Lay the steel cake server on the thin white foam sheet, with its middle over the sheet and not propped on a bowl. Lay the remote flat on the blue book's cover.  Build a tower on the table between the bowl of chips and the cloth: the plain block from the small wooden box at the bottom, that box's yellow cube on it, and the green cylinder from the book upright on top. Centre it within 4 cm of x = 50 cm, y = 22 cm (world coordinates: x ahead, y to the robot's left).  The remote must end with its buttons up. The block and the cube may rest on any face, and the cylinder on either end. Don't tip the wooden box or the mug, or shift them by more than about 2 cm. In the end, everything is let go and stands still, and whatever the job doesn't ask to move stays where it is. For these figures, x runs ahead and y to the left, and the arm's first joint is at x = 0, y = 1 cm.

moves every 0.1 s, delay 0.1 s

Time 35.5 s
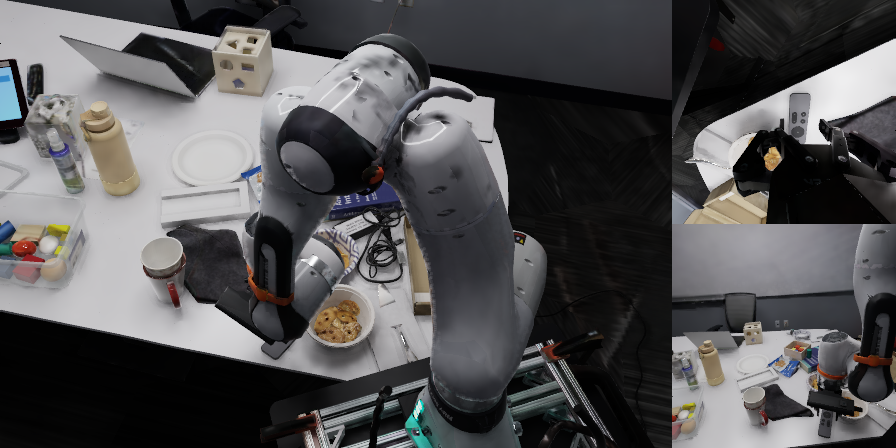C548 R482775423502600504419500559064e514609393

R494512498
R495509499
R496507500
R496507500
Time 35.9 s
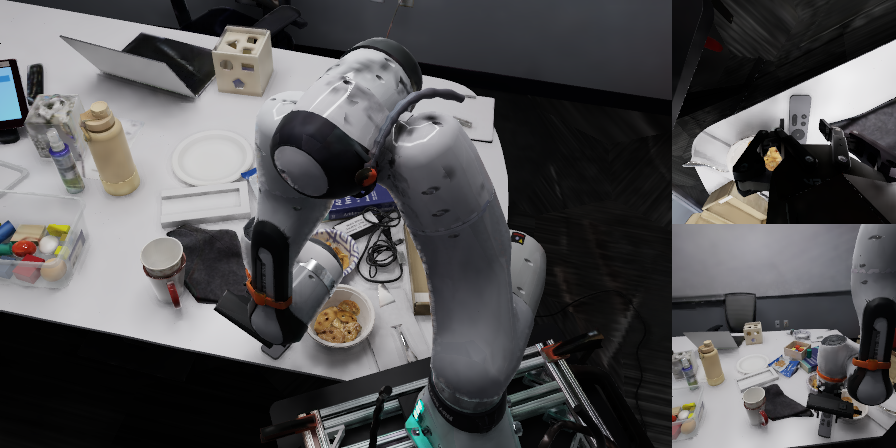C548 R482777422503600504419500559064e512611394

R496506500
R497506499
R498505499
R499503499
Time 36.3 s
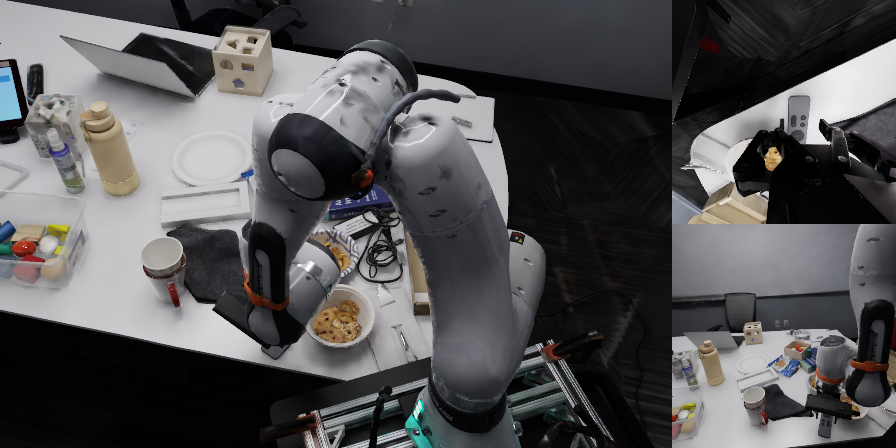C548 R481778422503600504420500560064e511612394

hold
hold
hold
hold
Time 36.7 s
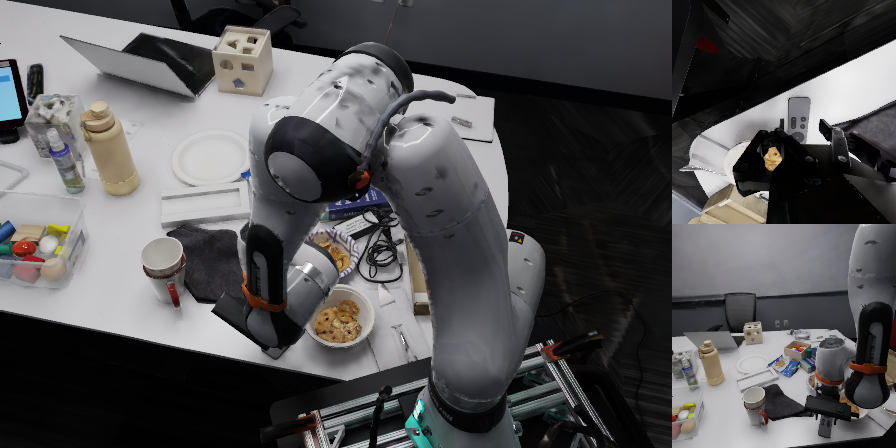C548 R480779422503600504420500560064e510613394

hold
hold
hold
hold
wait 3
